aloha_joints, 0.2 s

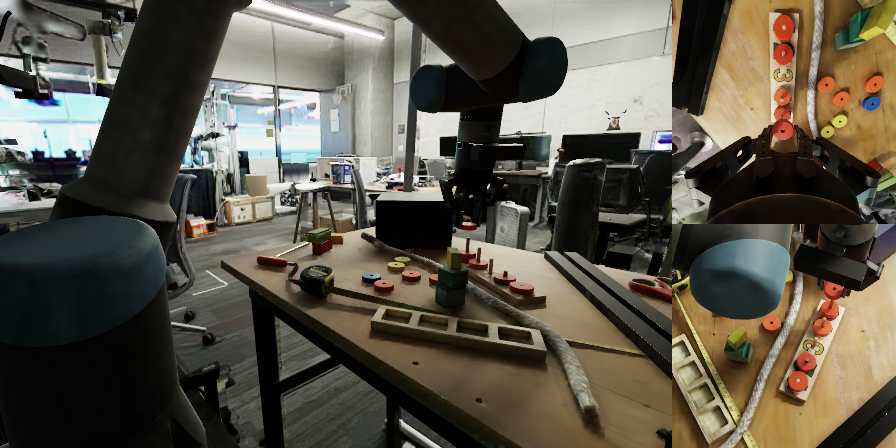R joints -189 -67 92 -118 -84 108, 648 56 106, 5 10 -99, -89 46 0, 33. Camera -1 -319 250, 61 76 -21, 78 -63 -2
[-3.302, -1.166, 1.610, -2.052, -1.470, 1.888, 0.39]

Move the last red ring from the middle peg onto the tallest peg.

[-3.306, -1.159, 1.623, -2.072, -1.470, 1.885, 0.00]
